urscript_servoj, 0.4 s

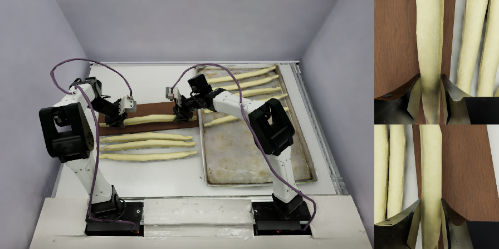R joints 35 127 94 -16 -43 -38, 381 90 72, 0 83 -56, 100 0 0, 28. L joints 12 113 82 -61 35 94, 365 314 58, 9 -57 -82, -99 -16 0, 27. Camera -109 45 859, 50 -1 -87, -1 -100 1
servoj([0.6096, 2.2225, 1.6461, -0.2751, -0.7426, -0.6713]) # right
rq_move(171) # right
servoj([0.2017, 1.9642, 1.4276, -1.0608, 0.6141, 1.6341]) # left
rq_move(173) # left

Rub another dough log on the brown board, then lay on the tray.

servoj([0.5460, 2.1044, 1.7201, -0.5554, -0.7866, -0.7710]) # right
rq_move(192) # right
servoj([0.0847, 1.8350, 1.5058, -1.1786, 0.5739, 1.4632]) # left
rq_move(195) # left
